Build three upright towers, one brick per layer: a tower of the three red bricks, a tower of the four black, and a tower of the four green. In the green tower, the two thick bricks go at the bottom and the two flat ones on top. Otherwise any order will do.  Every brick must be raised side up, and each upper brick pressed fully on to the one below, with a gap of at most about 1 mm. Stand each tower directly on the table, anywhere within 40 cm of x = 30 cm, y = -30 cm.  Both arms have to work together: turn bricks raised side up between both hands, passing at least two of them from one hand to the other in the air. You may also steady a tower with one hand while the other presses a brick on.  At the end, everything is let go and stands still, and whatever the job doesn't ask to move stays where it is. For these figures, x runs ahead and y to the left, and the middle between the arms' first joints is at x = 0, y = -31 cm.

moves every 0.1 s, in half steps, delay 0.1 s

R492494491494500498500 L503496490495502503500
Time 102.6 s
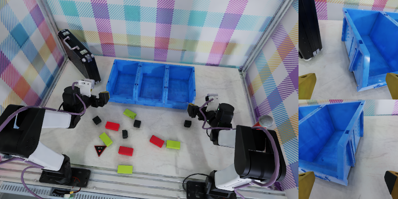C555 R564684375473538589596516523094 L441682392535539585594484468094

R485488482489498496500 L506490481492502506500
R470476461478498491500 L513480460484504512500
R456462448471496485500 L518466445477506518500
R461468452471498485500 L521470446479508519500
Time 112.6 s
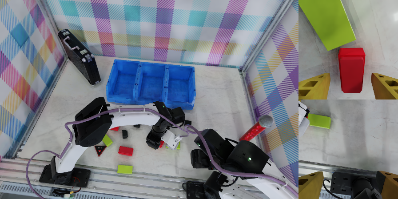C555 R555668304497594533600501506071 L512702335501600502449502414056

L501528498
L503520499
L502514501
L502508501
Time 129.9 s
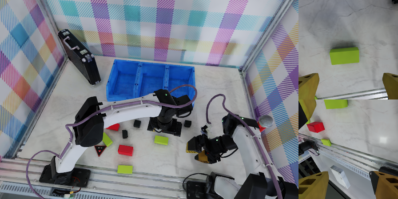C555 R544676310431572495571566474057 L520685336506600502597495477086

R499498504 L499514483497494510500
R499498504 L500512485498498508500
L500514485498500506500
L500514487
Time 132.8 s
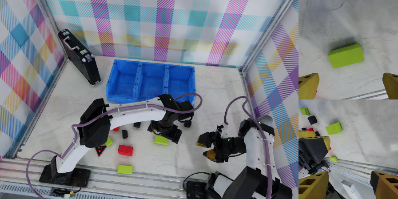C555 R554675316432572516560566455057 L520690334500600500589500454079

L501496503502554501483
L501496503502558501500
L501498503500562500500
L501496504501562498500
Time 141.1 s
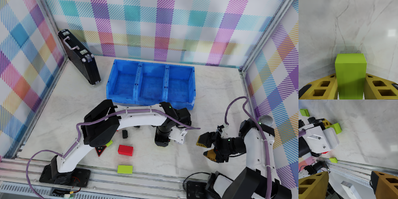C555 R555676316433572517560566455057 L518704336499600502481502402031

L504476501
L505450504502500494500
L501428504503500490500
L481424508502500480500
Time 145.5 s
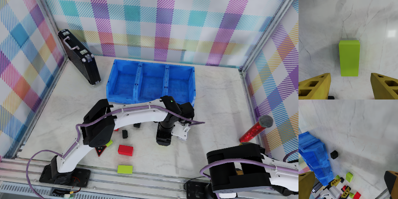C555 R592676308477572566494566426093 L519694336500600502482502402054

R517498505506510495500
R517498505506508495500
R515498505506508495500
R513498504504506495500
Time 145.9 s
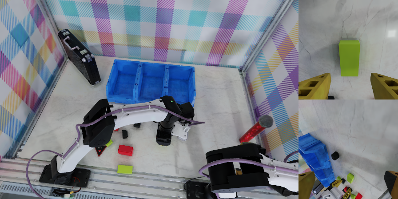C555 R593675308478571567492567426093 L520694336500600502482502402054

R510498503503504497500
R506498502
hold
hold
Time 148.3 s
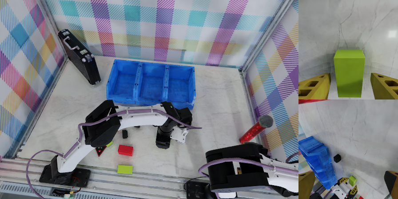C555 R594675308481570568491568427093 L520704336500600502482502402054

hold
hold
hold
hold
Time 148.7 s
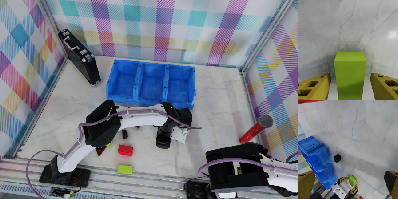C555 R594675308481570568491568427093 L520704336500600503482503402054

L500502500497500503490
L502506501494500505490
L502504501495500503485
L501494503497500501490
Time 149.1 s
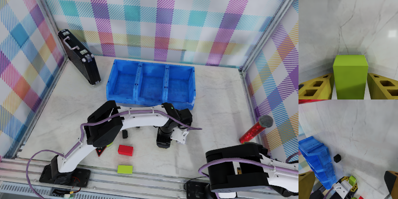C555 R594675308481570568491568427093 L520706336499600502482502402045

L497486501497500501495
L497486501
L497486501
L497488501
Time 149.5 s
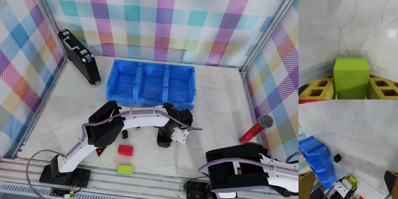C555 R594675308481570568491568427093 L520707336499600502482502402035

L498490499497500501489
L497494497497500501489
L497496497497500501493
L499498497497500501493
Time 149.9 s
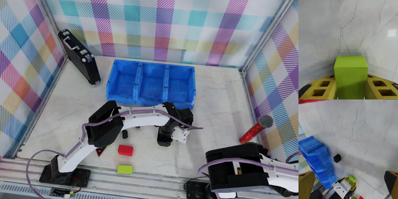C555 R594675308481570568491568427093 L520705336498600502482502402031

L501498498498500499493
hold
hold
L504494499
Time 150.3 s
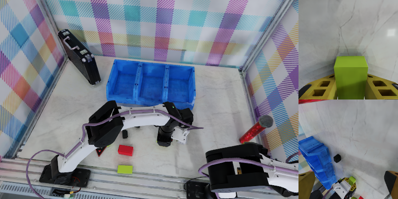C555 R594675308481570568491568427094 L520705336498600501482501402031

L508486502501502496490
L510478503
L510476503502500494504
L508480502
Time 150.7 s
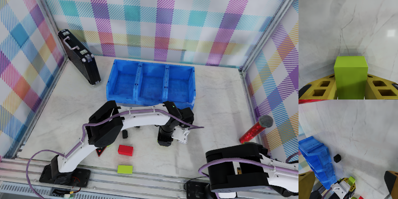C555 R594675308481570568491568427094 L521704336499600501482501402031

L504486501
L503486503501500498490
L503486503
L503486503501500496504
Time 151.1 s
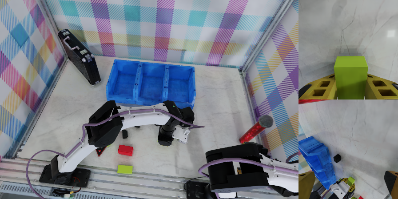C555 R594675308481571568491568427094 L521703336499600501482501402031

L502490501
L502492501
L502492501501500498490
L502492501
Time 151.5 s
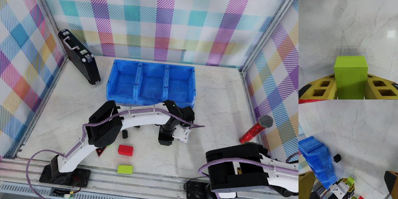C555 R594675308481571568491568427094 L522703336500600501482501402031

L502492501501500498504
L502494501
L502494501
L502494501501500498490
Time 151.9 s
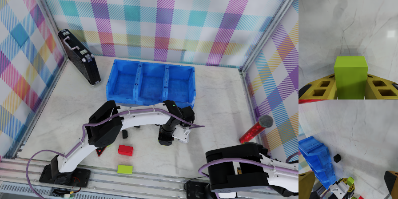C555 R594675308481571568491568427094 L522703336500600501482501402031

L502494501
L502494501501500498504
L502494501
R501496503501496496500 L499490502497498497500
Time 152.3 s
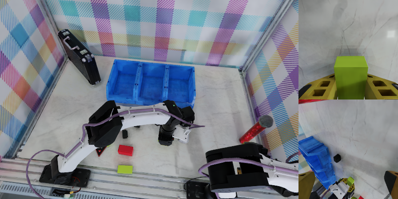C555 R594675308481571568491568427094 L522703336500600501482501402031

R502490507501492492500 L497486501493494496490
R496478513502482482500 L491478503480484491490
R489470522505472472500 L485468508471476486504
R468466530507464464500 L475462511463468484500
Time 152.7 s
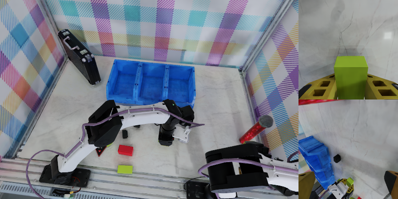C555 R595673309482571568497569427094 L522702336502600496484496401031

R454466534510460461500 L472460508459464485500
R440468536514460462500 L473464498454464485500
R434470536517460466500 L475468492452466485500
R432474537522460469500 L473470487450466486500
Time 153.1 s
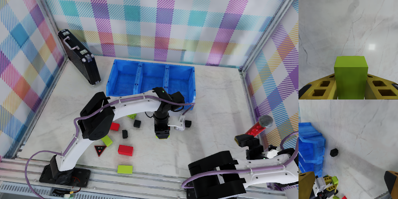C555 R588668313483573566526568431094 L518696339513597480499480402031

R429478538526460472500 L474468490450466484500
R427484540527462475500 L477464493450464484500
R427488540528462477500 L479462493451464482500
R434486542532464479500 L483462495449464482500
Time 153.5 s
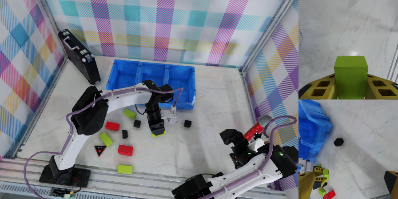C555 R575665317479571567553566447094 L514693340524589462513459410031

R444484545536468480500 L483462495450466480500
R449484547537468482500 L486460498450466478500
R451482549540470481500 L487458500452466478490
R456482551542472482500 L491456503453464477490
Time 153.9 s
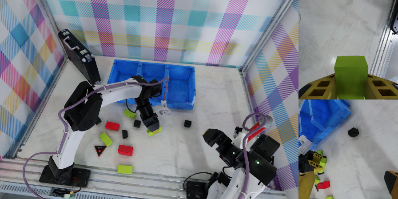C555 R562663320469564570570565471094 L509688340537577448524438425031

R457480556543474482500 L492456506453464475504
R460478559547478485500 L490456505453464475500
R459472563549478486500 L491454508453464475500
R457468564552478489500 L491454510454464473490
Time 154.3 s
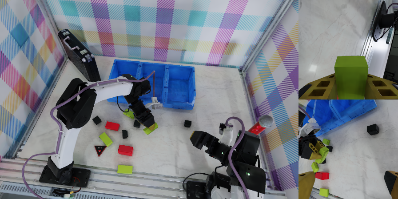C555 R551664322456558569578562498094 L505684340553562441531422446031

R454462565556476490500 L492452512454464473490
R450460566560474496500 L491452514454464473504
R445458562561472499500 L491450516454464473500
R439458560563468501500 L489450515454464473500
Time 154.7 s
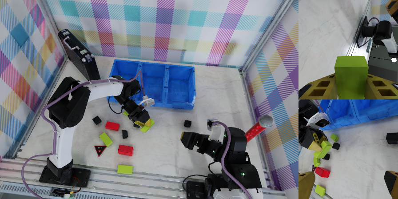C555 R543665325447551567579558519094 L502680341566546441532411466031

R432456556562466503500 L488448517456464473500
R429456553563462505500 L490448520457466471500
R426454548567460509500 L490446524457466471500
R422452540569456514500 L495444528459468470490
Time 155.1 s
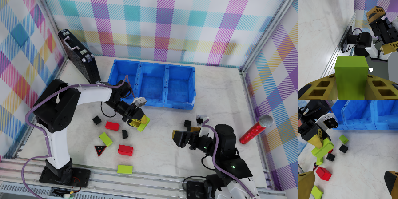C555 R534667332435540564574553542094 L498675341582526449529404497031

R418448533570452516500 L499440531462468469490
R416446526572450519500 L507438525467474471504
R416440519575448522500 L508436513471474472500
R419440512576450524500 L505438506475480473500
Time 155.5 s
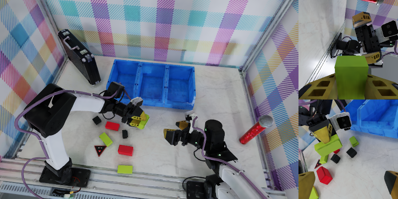C555 R524672337422531554562549562094 L499674344589515456523404514031

R425440504576452526500 L499444497480484477490
R436436496572458525500 L496452492483488480490
R442436492564464523500 L493464489486490483504
R451432489558472521500 L495470490492494487500
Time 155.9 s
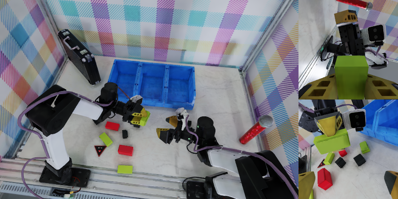C555 R516676341412520543547544577094 L500669345592506461516404523031

R458426487553480519500 L497478497499494489500
R465428491547484517500 L501486503503496490500
R468438494539486515500 L501498503504496495500
R476442497534490513500 L501506503
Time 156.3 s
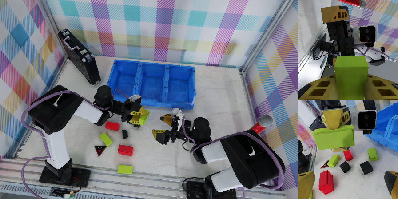C555 R511674341408511537539536585094 L499664344592501462512404525031

R477448495530492512500 L501512503
R477452495528492511500 L501512503
R476456497524494510500 L501508503
R482456496524496510500 L501502503
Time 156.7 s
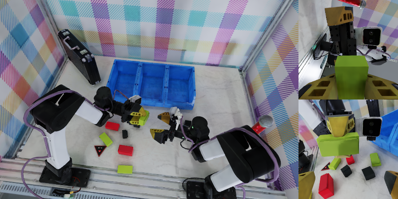C555 R508673341407509535536534587094 L499666344592501462512404526031

R487456494524496510500 L501496503
R491458495522498509500
R491458495522498509500
R492460498522498509500
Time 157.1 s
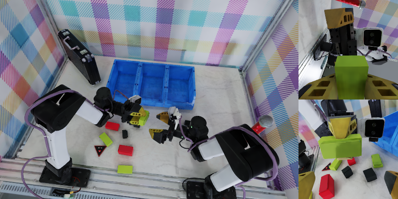C555 R507672341406508534535533588094 L499666344593501462511404525031

R492460498522498509500
R492462498520500509500
R496466499517500507500
R497474501513502506500
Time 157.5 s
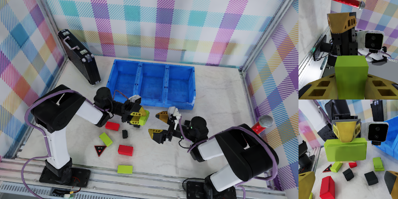C555 R506670340406505533533530589094 L499666345593501463511404525031

R501480503511502506500
R501484503507502504500
R502494501
hold
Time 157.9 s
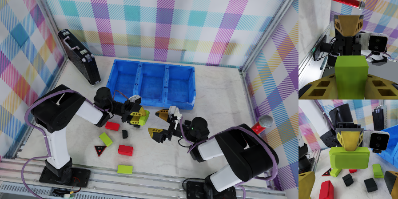C555 R506667341406501534533525591094 L499666345593501463511404525031

R500504500
R500506500
R500508500
R501508498
R501506498
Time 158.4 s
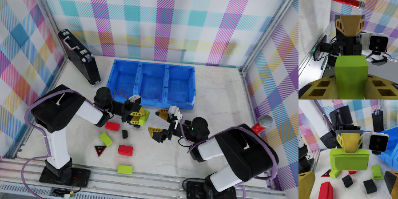C555 R506667341406500534533525591094 L499666345593501463511404524031

R501504498
R501504498
R501504498
hold
R496502501
R489502503
R475500507
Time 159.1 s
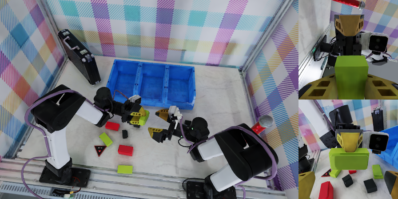C555 R506667341406500534533525591094 L499666345593501463511404525031

R469500513
R469498519
R474500521
R479500521
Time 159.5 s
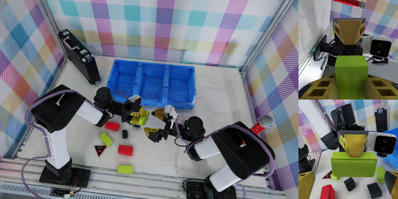C555 R502667341405500533532525591094 L499666345593501463511404525031

R479502519
R480500517500504500500
R483502514
R485500514 L500500500500500500490
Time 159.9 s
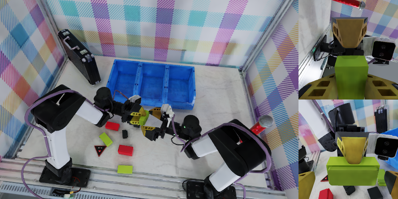C555 R499667343406501533532526591094 L499666345593501463511404525031

R485496514
R488492513 L500500500500500500504
R491494510
R495494509
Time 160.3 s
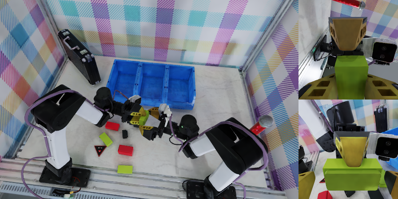C555 R497668343406501534533526591094 L499666345593501463511404525031

R495496509 L500500500500500500490
R496496507
R496498505 L500500500500500500504
hold
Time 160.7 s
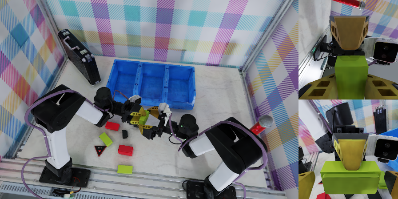C555 R497667344406501534533526591094 L499666345593501463511404525031

hold
L500500500500500500490
hold
R499500502501500498477 L500500500500500500504
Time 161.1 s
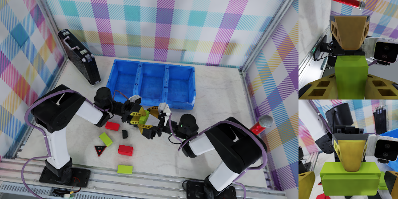C555 R496667345406501535534526591094 L499666345593501463511404525031

R497500501501500498477
R497500501500500500472
R500500500500500500484 L500500500500500500490
R500498500500500500492
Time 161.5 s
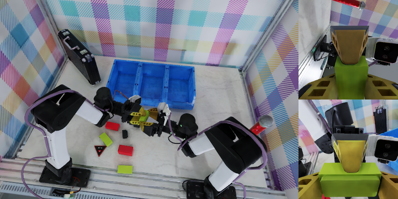C555 R496667345406501534534526591064 L499666345593501463511404525031

R500498500500500500494 L500500500500500500504
R500498500500500500494
R500500500500500500494
R500498500500500500504 L497500501500500500526
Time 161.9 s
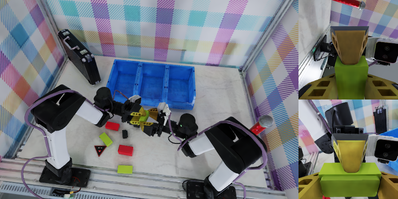C555 R496667345406501534534526591063 L499666345593501463511404525031

L496500501500500500526
R508498496 L488500505500500500516
R514496494 L481500507
R525502487501498490500 L463500511503502503500
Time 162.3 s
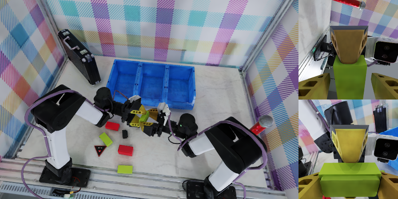C555 R496668345406502534534527590063 L499666345593501463511404525056

R535508482500494479500 L447502515507502504500
R533518475498490466500 L446508510517506512500
R524528476497490470500 L456506492517510514500
R512548475492486460500 L455514482521516521500
